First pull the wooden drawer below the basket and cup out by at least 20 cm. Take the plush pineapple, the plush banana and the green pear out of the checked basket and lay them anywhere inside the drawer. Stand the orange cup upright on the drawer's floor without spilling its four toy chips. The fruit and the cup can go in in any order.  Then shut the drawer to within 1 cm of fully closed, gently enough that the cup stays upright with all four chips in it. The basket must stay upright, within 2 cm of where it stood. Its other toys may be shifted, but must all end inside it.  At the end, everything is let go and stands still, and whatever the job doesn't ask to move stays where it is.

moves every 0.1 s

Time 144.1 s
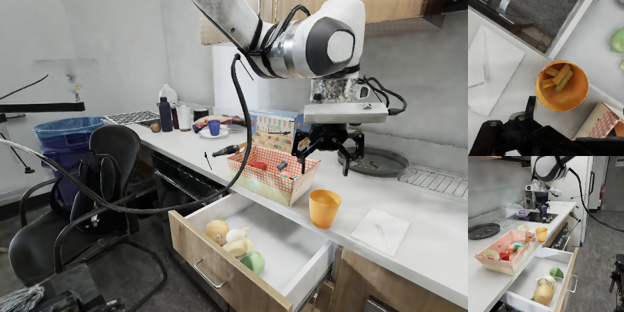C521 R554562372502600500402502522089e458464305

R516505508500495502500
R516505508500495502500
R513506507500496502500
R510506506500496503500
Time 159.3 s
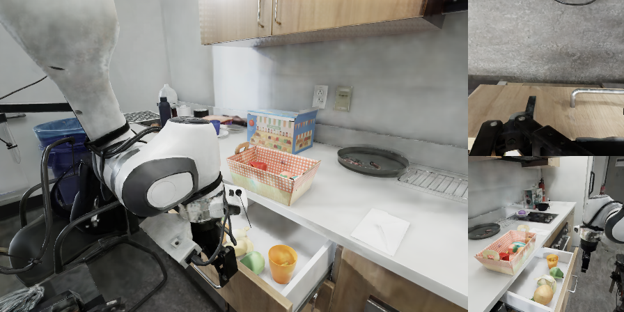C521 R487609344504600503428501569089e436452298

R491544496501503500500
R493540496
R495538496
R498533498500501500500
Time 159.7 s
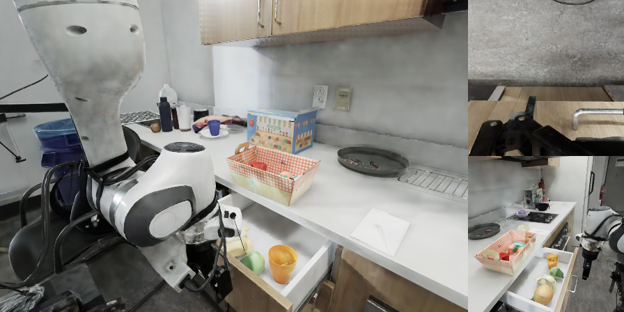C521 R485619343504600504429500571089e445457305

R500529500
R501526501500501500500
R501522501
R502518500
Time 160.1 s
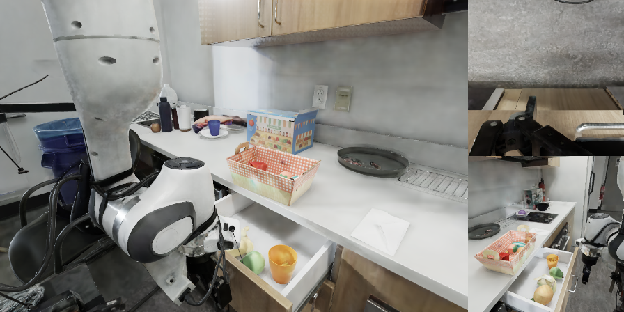C521 R485626343504600504430500571089e450461310

R502516500
R501514500500501499500
R501513500
R500513499
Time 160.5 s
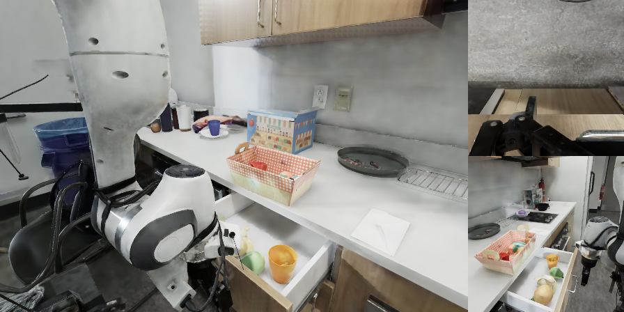C521 R485629344505600505430500572089e453464313

R500511499
R501508499
R501505499
R501503499
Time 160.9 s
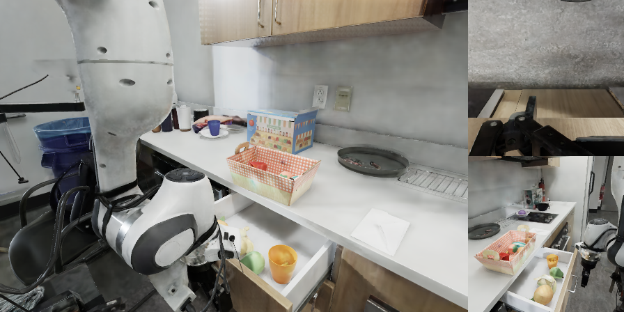C521 R485631344505600504430500572089e454466315

R500502499
R500502499
R500502499
R500502499
hold
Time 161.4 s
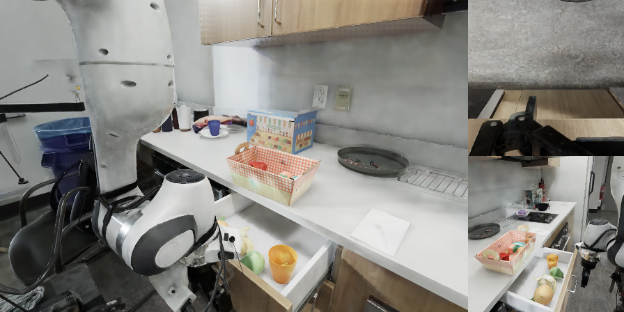C521 R485632343505600504430500572089e454466315

hold
hold
hold
hold
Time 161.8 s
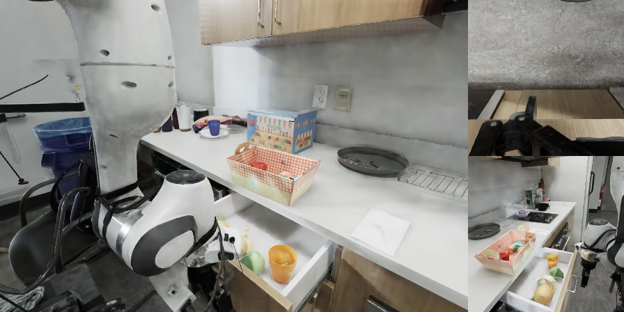C521 R485632343505600504431501572089e454466316

R507499506
R514500513501500499500
R520500519502500498500
R523502523503500498500
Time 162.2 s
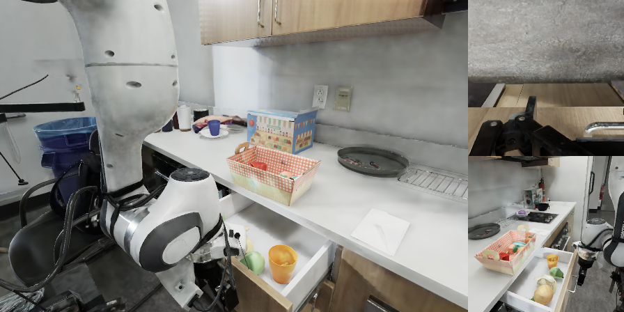C521 R489631346507600506431501572089e455467316

R527503528505500496500
R534502535507500493500
R533501534508500493500
R536501537509500492500
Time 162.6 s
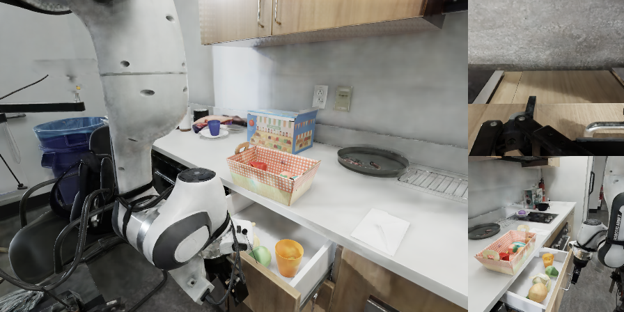C521 R496632353512599511431501572089e457470319

R538501539509500491500
R534501534508500492500
R536501537509500491500
R539501538509500490500
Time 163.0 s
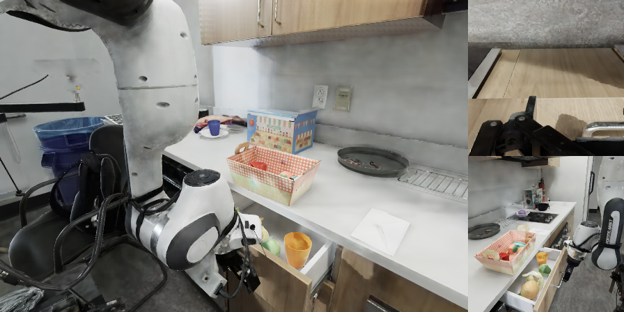C521 R504632362520596518431500572089e460474322

R535501534508500491500
R537501536508500492500
R539500538507500493500
R533500530506500494500
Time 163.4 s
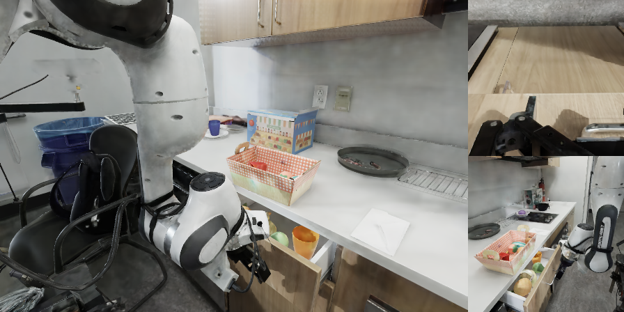C521 R512633370526593524431500572089e462479325

R536499533506500494500
R538499536507500494500
R532498530506500495500
R535498533506500495500
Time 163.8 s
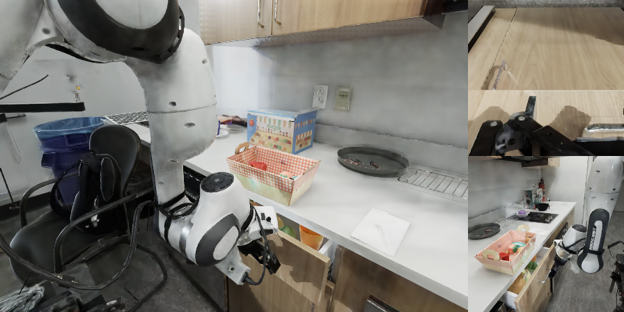C521 R520633377530591528430501572089e464484327

R536498534506501494500
R531498530506501495500
R531498530506501495500
R528498528505500496500
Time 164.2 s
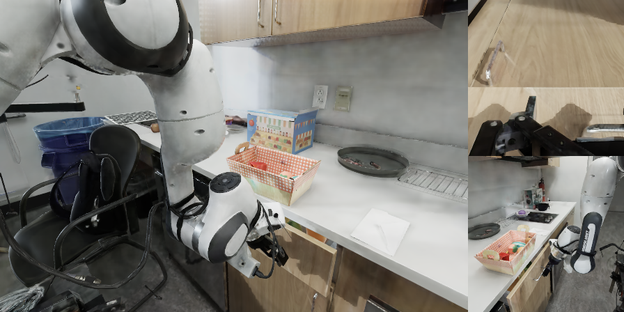C521 R527633383534589531430501572089e466487329

R523498523504501497500
R521497521504501498500
R519497519503501499500
R518497518
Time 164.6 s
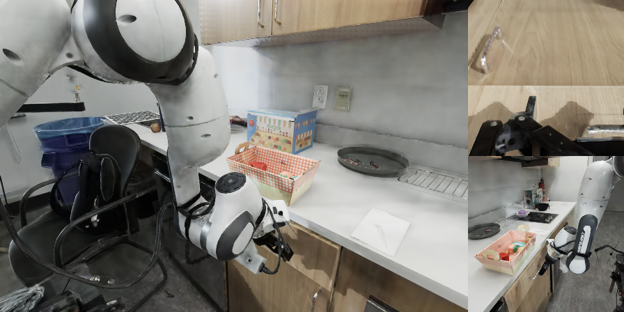C521 R532633388536587533430501572089e467490331

R514497515
R513497514
R513497513
R513497513
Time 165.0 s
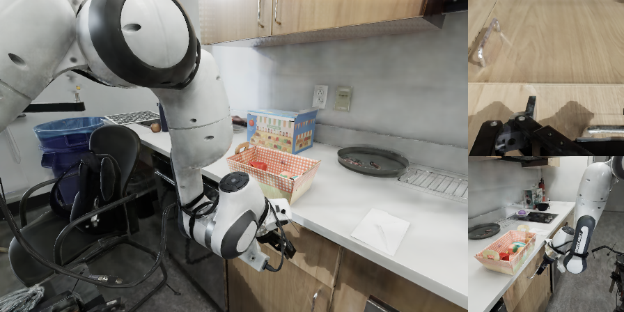C521 R534634390537587534430502572089e467492331

R513497513
R513497513
R511497511
R509497509
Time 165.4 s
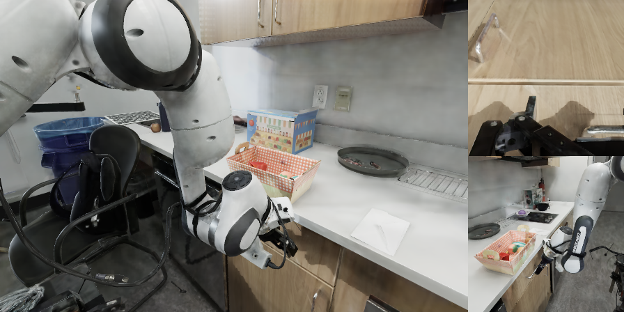C521 R535634392537587534430502571089e468493331

R508496508
R508496507
R508495507
R508494506
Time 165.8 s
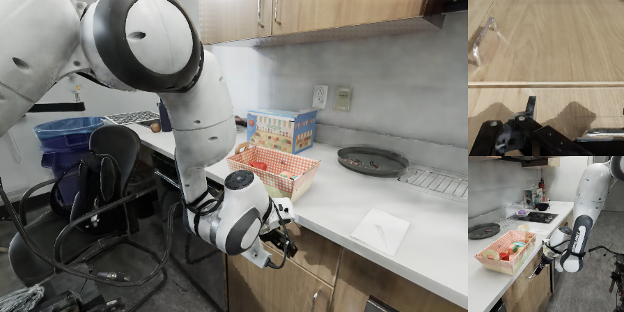C521 R535635392535588533431500572089e468493331

R508493506
R508493506
R509493506
R509493506
R498492497
R488490487
R478486477
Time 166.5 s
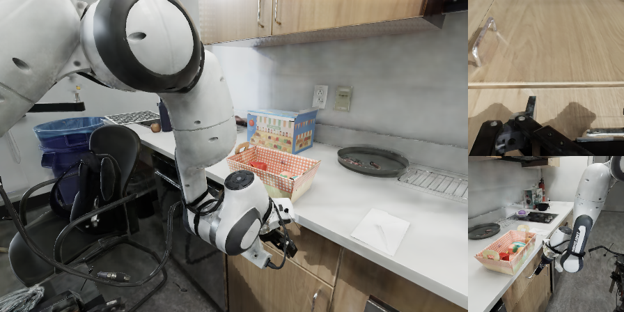C521 R535634392535588533431500572089e469493330

R468482468
R467484466
R461472459
R458459455
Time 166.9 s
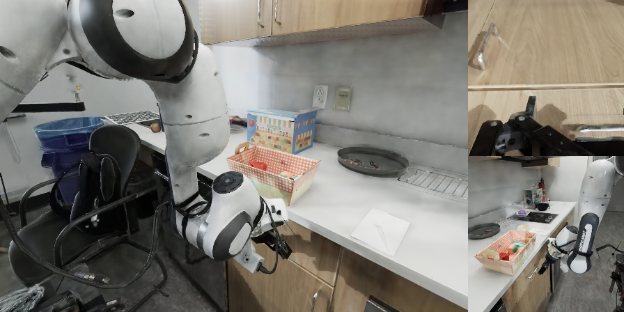C521 R530631388536586536431499572089e467489329

R454445452
R460454459497499501500
R458450457497499501500
R465466464497498501500
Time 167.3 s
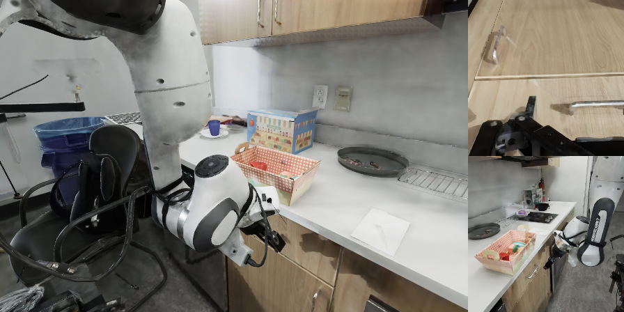C521 R523617381537585537432498573089e460476322

R470479470496498501500
R476490475496498501500
R481497479496498501500
R484500482496498501500
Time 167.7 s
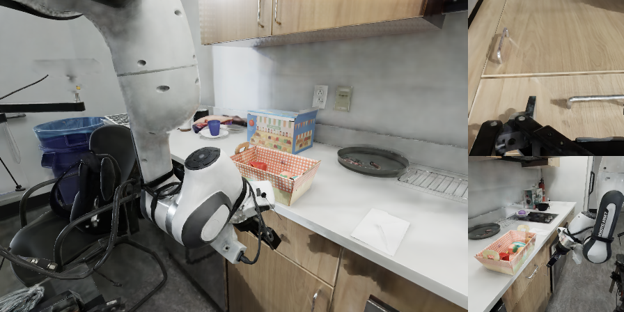C521 R520613378537585536432498573089e457471319

R485501483496498501500
R486500486497498501500
R489499490498498501500
R493499494
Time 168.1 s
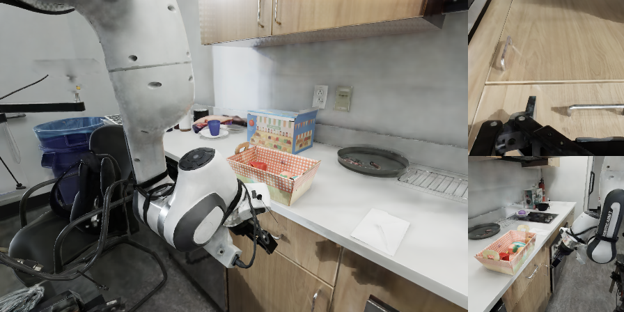C521 R517613374536587535431500573089e456469319

R498499498
hold
R501501501
R502502501
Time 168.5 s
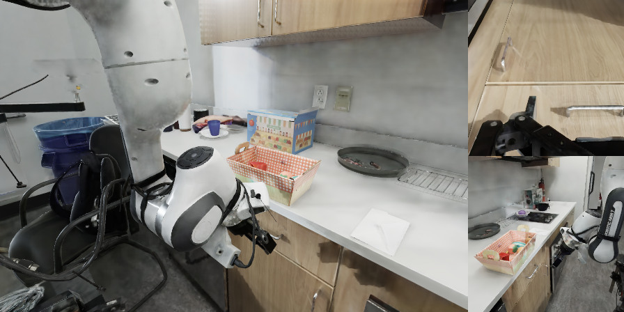C521 R516612373536587535430500572089e455468318

R502502501
R502501501
R502501501
R502501501
R502501501
R502501501
R502501502
R502501502
